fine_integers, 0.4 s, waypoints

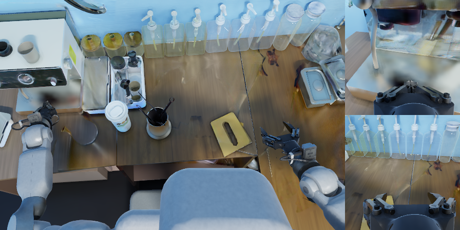R 417 -339 220, 79 20 -58, 23 -97 -1, 89. L 596 588 56, 79 24 -57, 29 -96 0, 0. Camera 31 17 1312, 37 1 -93, 0 -100 -1
41713,-33874,21989,-26701,-3098,-13813,8940,59613,58848,5564,-26399,-3928,-13887,0

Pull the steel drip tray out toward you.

41713,-33873,21989,-26701,-3098,-13813,8940,56888,58610,5251,-26466,-3912,-13768,0
